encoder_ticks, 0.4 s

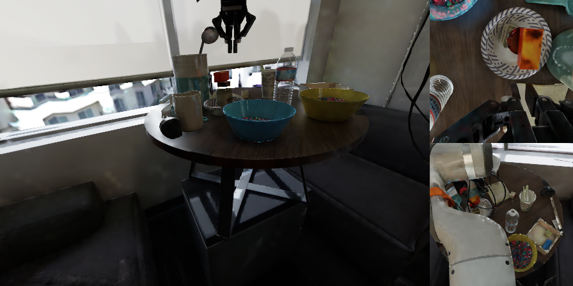R joints 5 25 5 -64 -2 91 71, 684 93 203, 2 2 -100, 88 48 3, 10. Camera 203 501 202, 73 -49 -47, -58 -82 -6
2100,2335,2102,1316,2023,3088,2853,10

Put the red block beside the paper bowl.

2173,2342,2094,1310,1952,3097,2940,40
